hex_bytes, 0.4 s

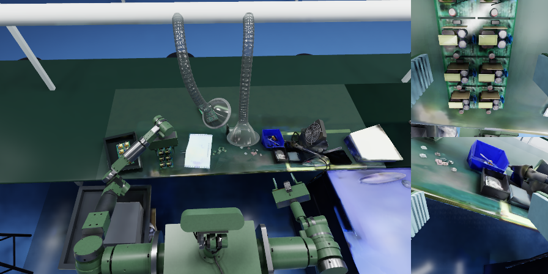R 410 1165 548, -4 38 92, 93 -31 17, 86. L -208 1210 730, 1 100 0, 98 -1 20, 86. Camera 1258, 1 82 57, 100 -1 0

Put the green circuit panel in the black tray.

80080080080080080000F7FA7B398280F80081B000
